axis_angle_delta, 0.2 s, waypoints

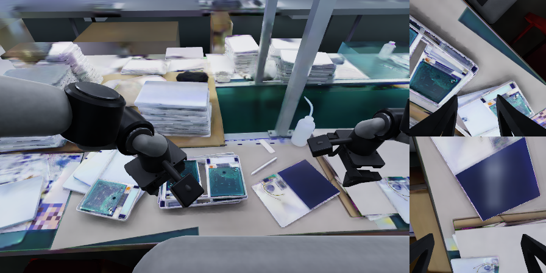R 371 -292 171, 4 -2 -100, 100 -2 5, 90. L 297 150 207, 1 1 -100, -71 71 0, 40. Base. Camera 63 60 600, 70 0 -71, 0 -100 0

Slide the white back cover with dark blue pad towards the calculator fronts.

right position: 2.0 0.7 0.3; rotation: -0.05 -0.17 0.98 7.7; gripper: 8.9
left position: 0.0 0.0 0.0; rotation: 0.40 -0.80 -0.45 0.1; gripper: 4.0
